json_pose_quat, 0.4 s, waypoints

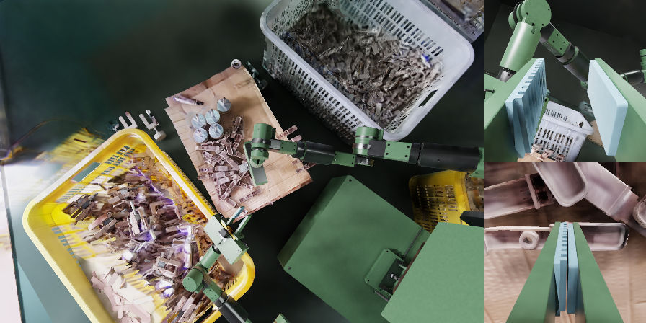R 536 -4 358, 0 4 -100, 79 -61 -2, 1. L 467 150 534, 1 -90 44, -92 16 35, 28. Camera 512 103 1309, 8 -11 -99, -80 -60 0
{"right": {"position": [0.536, -0.004, 0.358], "rotation": [0.016, -0.898, -0.439, -0.010], "gripper": 0.001}, "left": {"position": [0.467, 0.150, 0.534], "rotation": [0.704, 0.441, -0.289, 0.475], "gripper": 0.028}}

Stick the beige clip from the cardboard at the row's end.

{"right": {"position": [0.536, -0.040, 0.389], "rotation": [0.012, -0.940, -0.340, -0.011], "gripper": 0.000}}
